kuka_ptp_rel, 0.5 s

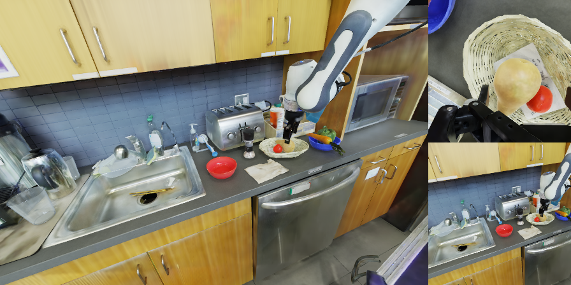R joints 13 15 -18 -138 -18 163 -9, 538 -61 98, 17 -17 -97, -33 92 -22, 86. Camera 77 559 451, 82 -38 -43, -46 -88 -12

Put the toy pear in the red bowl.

PTP_REL {A1 -1.30, A2 4.67, A3 0.87, A4 1.85, A5 0.25, A6 2.67, A7 0.11}
GRIP(86.4)
